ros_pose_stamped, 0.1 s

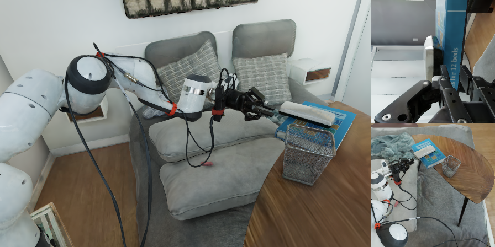R 787 -170 9, 15 -99 -5, -1 5 -100, 22. Camera 134 -515 391, 53 67 -51, 76 -65 -7
pose: {position: {x: 0.7868, y: -0.1701, z: 0.0090}, orientation: {x: -0.055, y: 0.724, z: -0.686, w: 0.049}}
gripper: {position: 0.0218}

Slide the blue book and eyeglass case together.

pose: {position: {x: 0.7887, y: -0.1740, z: 0.0133}, orientation: {x: -0.060, y: 0.722, z: -0.687, w: 0.055}}
gripper: {position: 0.0225}
